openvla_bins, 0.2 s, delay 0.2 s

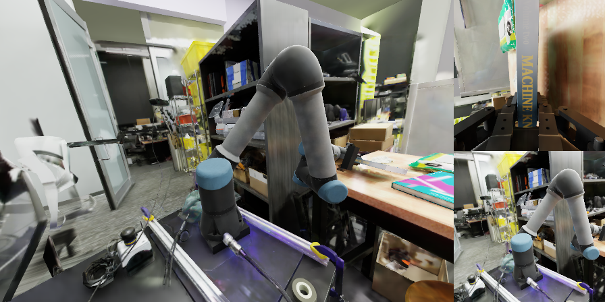R 586 41 675, 93 19 31, -25 96 14, 19. Camera 322, -12 -96 -24

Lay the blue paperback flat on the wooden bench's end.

128 129 128 128 128 128 1
